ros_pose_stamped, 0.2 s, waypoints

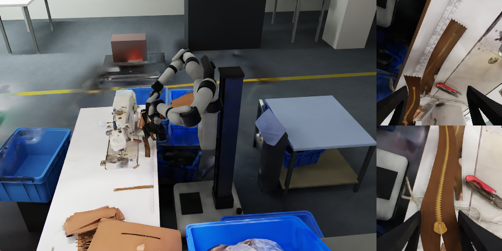R 379 -105 70, 9 61 -79, 94 21 26, 41. L 367 82 106, 24 -18 -95, 88 45 14, 66. Base. Camera 324 1641 1245, -9 -82 -56, -99 11 0
right_pose: {position: {x: 0.3790, y: -0.1049, z: 0.0698}, orientation: {x: -0.561, y: -0.761, z: -0.287, w: 0.154}}
right_gripper: {position: 0.0414}
left_pose: {position: {x: 0.3671, y: 0.0823, z: 0.1064}, orientation: {x: 0.523, y: 0.839, z: -0.013, w: 0.153}}
left_gripper: {position: 0.0655}
base: {forward: 0.0000, left: 0.0000, turn_left: 0.000}

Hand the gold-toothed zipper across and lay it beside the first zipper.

right_pose: {position: {x: 0.3835, y: -0.0773, z: 0.0745}, orientation: {x: -0.540, y: -0.773, z: -0.290, w: 0.162}}
right_gripper: {position: 0.0350}
left_pose: {position: {x: 0.3624, y: 0.0564, z: 0.1080}, orientation: {x: 0.567, y: 0.808, z: -0.003, w: 0.159}}
left_gripper: {position: 0.0669}
